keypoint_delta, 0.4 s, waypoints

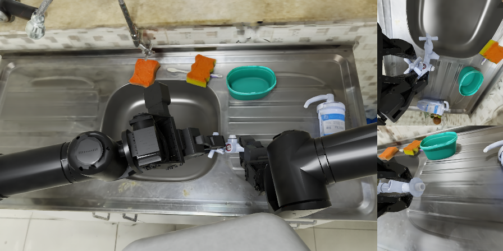R 64 796 258, -19 82 53, 0 54 -84, 24. L -9 716 236, 47 85 24, 85 -51 12, 32. Camera 852, -10 92 38, 99 10 0

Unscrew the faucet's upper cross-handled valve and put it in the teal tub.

R500500500500513480500487520 L549497571503482521559451542
